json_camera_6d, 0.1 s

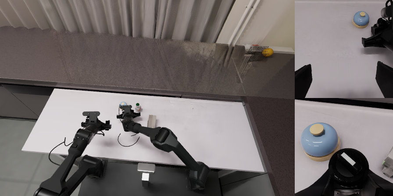R -133 96 1133, -8 -30 95, 99 -9 6, 27. L -271 138 917, 5 -13 99, 100 9 -4, 86. Camera 1015, 2 -57 -82
{"right": {"position": [-0.133, 0.096, 1.133], "rotation": [-0.069, -0.951, -0.301, 0.994, -0.090, 0.058], "gripper": 0.027}, "left": {"position": [-0.271, 0.138, 0.917], "rotation": [0.081, -0.987, -0.138, 0.995, 0.087, -0.042], "gripper": 0.086}}

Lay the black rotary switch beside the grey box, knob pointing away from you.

{"right": {"position": [-0.136, 0.096, 1.131], "rotation": [-0.072, -0.951, -0.299, 0.992, -0.099, 0.075], "gripper": 0.000}, "left": {"position": [-0.271, 0.138, 0.917], "rotation": [0.080, -0.987, -0.138, 0.995, 0.087, -0.042], "gripper": 0.086}}
